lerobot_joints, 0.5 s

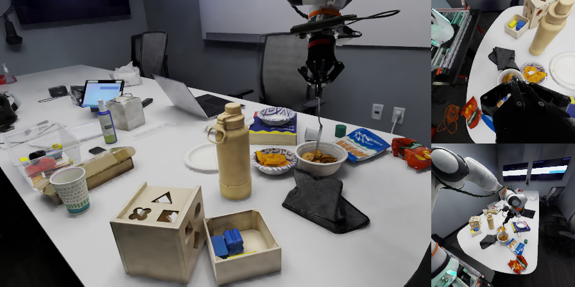R joints -3 37 -33 -98 34 95 30, 490 -200 241, -26 51 -82, 96 22 -17, 4. Camera 99 554 491, 68 -60 -43, -69 -72 -9
{"j1.pos": -2.6, "j2.pos": 36.9, "j3.pos": -33.0, "j4.pos": -98.5, "j5.pos": 33.7, "j6.pos": 95.2, "j7.pos": 29.7, "grip.pos": 5}

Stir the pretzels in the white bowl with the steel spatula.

{"j1.pos": -9.7, "j2.pos": 42.3, "j3.pos": -32.7, "j4.pos": -91.0, "j5.pos": 32.3, "j6.pos": 91.1, "j7.pos": 26.9, "grip.pos": 0}
